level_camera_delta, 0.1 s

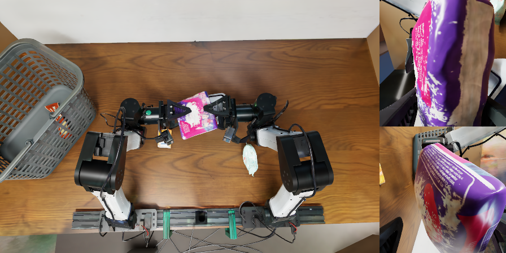R 53 747 292, -100 1 -3, -1 -100 1, 97. L -12 755 294, 100 0 4, 0 100 -2, 58. Camera 944, 0 95 32, 100 0 0

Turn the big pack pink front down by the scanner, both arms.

R500503499499500500494 L500500500500500500495
